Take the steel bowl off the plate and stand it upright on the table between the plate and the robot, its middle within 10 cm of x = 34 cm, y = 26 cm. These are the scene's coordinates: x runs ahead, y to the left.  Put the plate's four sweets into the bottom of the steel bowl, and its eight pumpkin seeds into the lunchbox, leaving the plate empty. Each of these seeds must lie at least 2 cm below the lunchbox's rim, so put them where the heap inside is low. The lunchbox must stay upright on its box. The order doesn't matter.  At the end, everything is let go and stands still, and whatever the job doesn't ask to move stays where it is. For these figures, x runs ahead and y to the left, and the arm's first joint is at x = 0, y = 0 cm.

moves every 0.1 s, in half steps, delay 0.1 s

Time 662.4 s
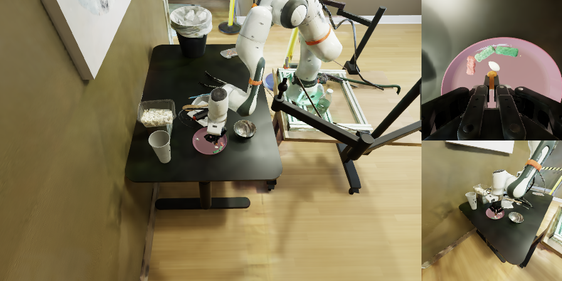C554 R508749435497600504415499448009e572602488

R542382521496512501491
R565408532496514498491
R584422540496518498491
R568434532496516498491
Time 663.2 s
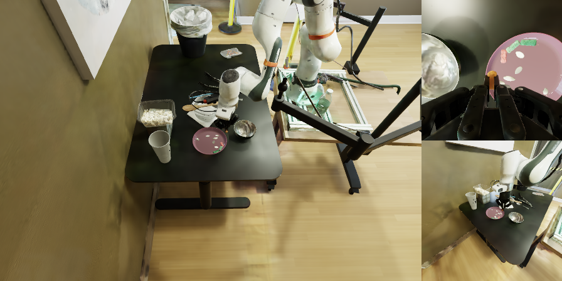C554 R525735443500600504408502461009e586587494

R571464535493516504491
R574470538493518504491
R582476541493520504491
R564476533494516505491
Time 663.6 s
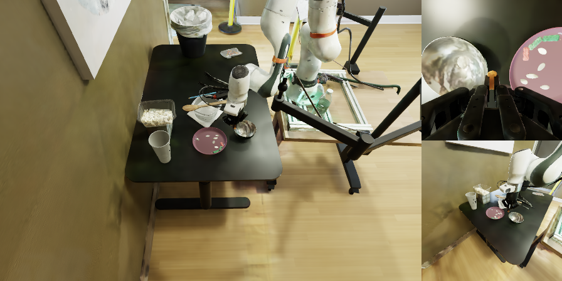C554 R534735448501600503406502467009e591583496

R550498527494516505491
R540520523494518505491
R535538520494518505491
R522534515496514507491
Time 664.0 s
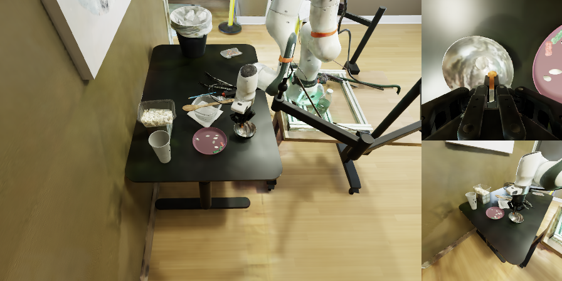C554 R544739453502600503403502477009e594582496

R511538503494514505491
R500534494496512504491
R493532490496512504491
R489526488496510504491
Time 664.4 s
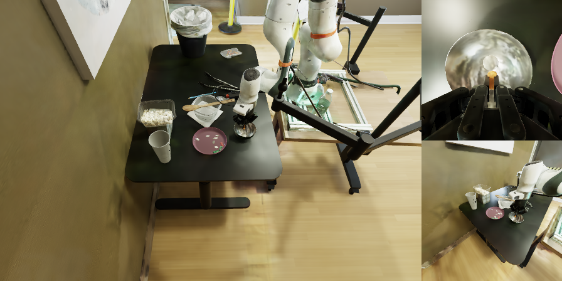C554 R548746456502600502401503484009e590584494

R486520485494508505491
R482510484494504505491
R481506482496504507491
R479504484497504506491
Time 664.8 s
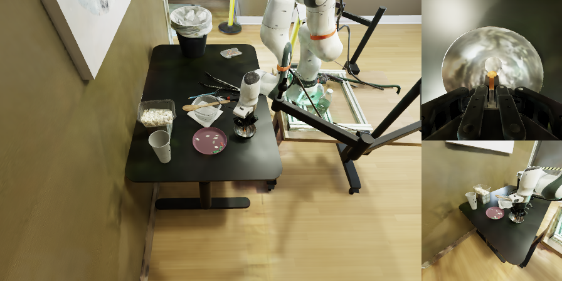C554 R548750456502600502401503487009e586587492

R481504482497504506491
R481506482496504504491
R481506482494504505491
R479502484494502505491
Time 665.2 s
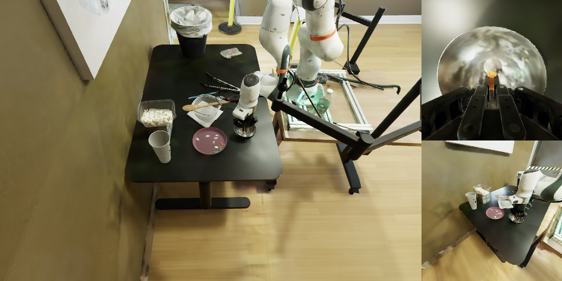C554 R548753456503600502401503489009e585589490

R479496484494500505491
R481490482494500505491
R481488482496500507491
R482486484496500507491
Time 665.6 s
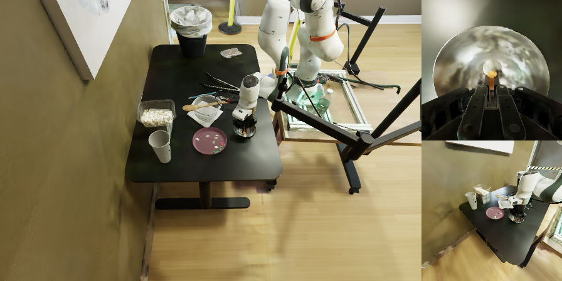C554 R548754456503600502401503490009e584590490

R482486484497500506491
R485488487
R490488493
R496492496
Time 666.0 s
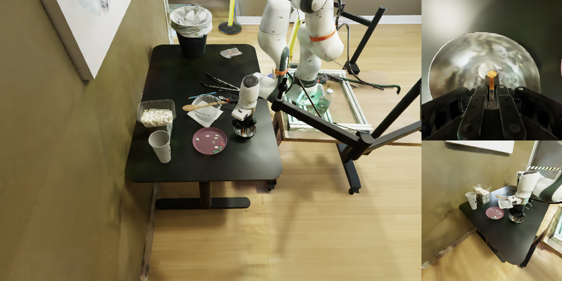C554 R546753454501600501401501490009e584590489

R500492500
R503494500
R501494501
R504494502
R504496502
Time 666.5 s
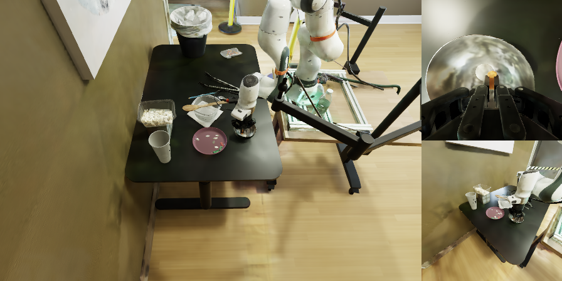C554 R545753453500600500400500490009e584590489

R506498503
R506498503
R507500504
R506500503
R504500502
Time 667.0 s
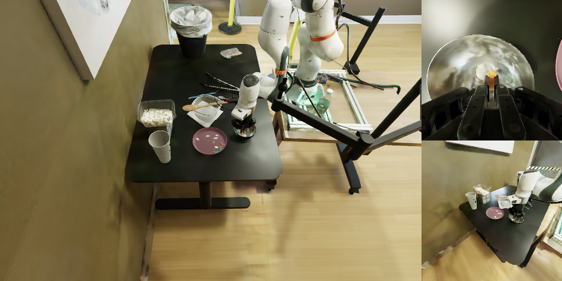C554 R546753454500600500400500490009e584589489

hold
hold
hold
R499498501500500500516
R499498501500500500516
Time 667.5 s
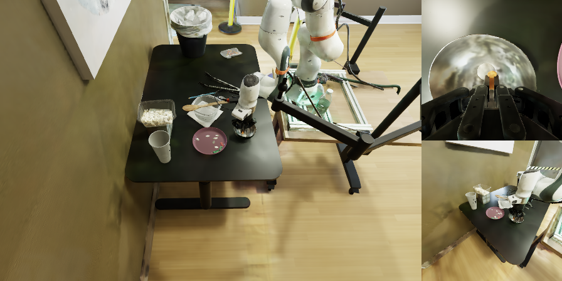C554 R546752454500600500400500490009e585589489

R499476501500504500515
R500454503500510500506
R494420500499518501500
R490392501499524501500
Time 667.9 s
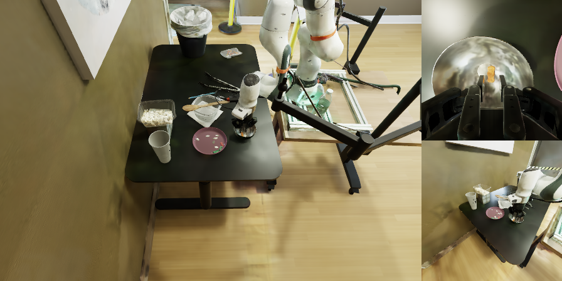C554 R546750453500600501400500492025e587587491

R458388493499526501500
R428394485500526503500
R410432477499524501500
R401470467497522500500
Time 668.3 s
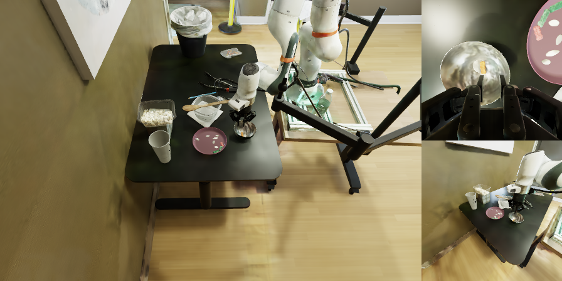C554 R540734451498600501400498505025e596580496

R401502461496520498500
R399524460497520497500
R395538458497520497500
R392544458499520496500
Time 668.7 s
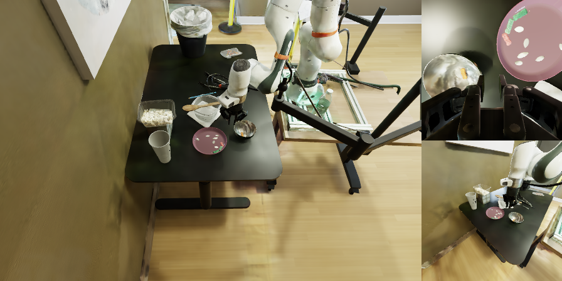C554 R527729447496600501401496515025e595581496

R398562458499520496500
R404578459499518499500
R412588462499518499500
R434576471500512497500
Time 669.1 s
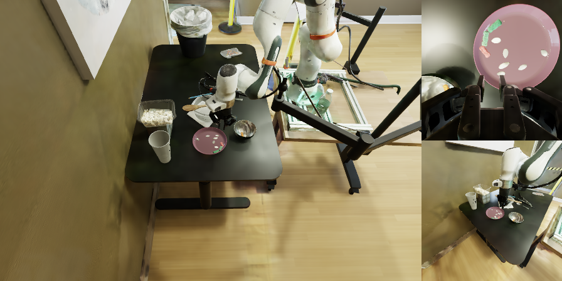C554 R515733443497600500403497525025e586587493

R450578478500512500500
R462576483500510500500
R469574488501510501500
R471568486500508503500
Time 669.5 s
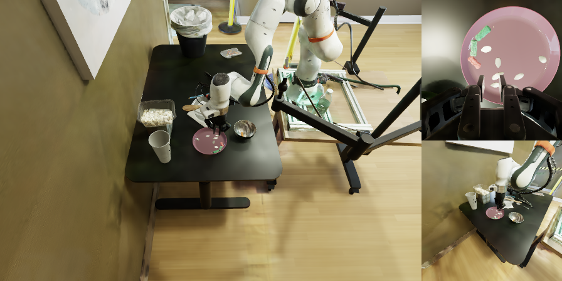C554 R511741441499600501405498531025e579594489

R471560489498506504500
R475554491497506503500
R476548492
R478546494
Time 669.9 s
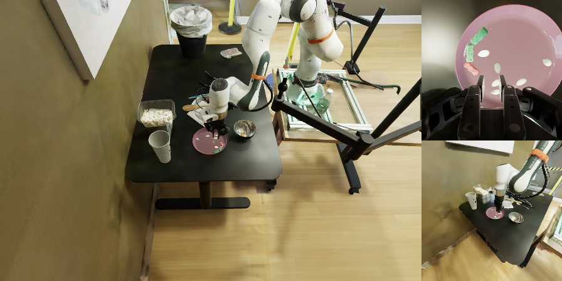C554 R510747440499600501406498534025e576598487

R478546494498504504500
R479546495
R480546494
R482540495
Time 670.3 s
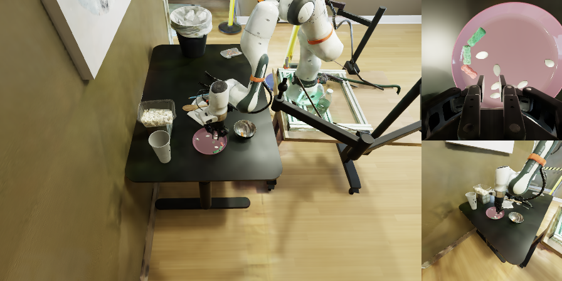C554 R509750440498600501407498536025e574600486

R480534494
R482528495
R480524496
R480524496
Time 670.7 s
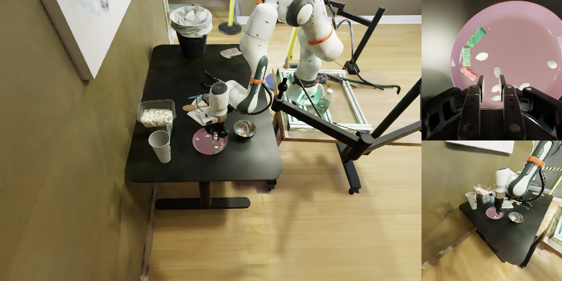C554 R509751440498600501407498536025e573601485

R482524495
R485524495
R490518495
R494510497
